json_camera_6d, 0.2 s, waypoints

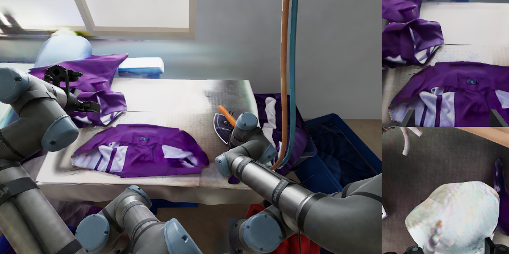R 209 150 1010, -2 56 83, 15 82 -55, 59. L -379 -59 717, -1 9 100, 100 2 1, 87. Camera 992, 2 -56 -83
{"right": {"position": [0.209, 0.150, 1.010], "rotation": [0.988, -0.117, 0.102, 0.154, 0.820, -0.551], "gripper": 0.059}, "left": {"position": [-0.379, -0.059, 0.717], "rotation": [0.023, -0.995, 0.093, 1.000, 0.023, 0.005], "gripper": 0.087}}

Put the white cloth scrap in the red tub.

{"right": {"position": [0.298, 0.186, 0.966], "rotation": [0.999, -0.015, 0.034, 0.032, 0.828, -0.560], "gripper": 0.020}, "left": {"position": [-0.379, -0.059, 0.717], "rotation": [0.023, -0.995, 0.093, 1.000, 0.023, 0.005], "gripper": 0.087}}
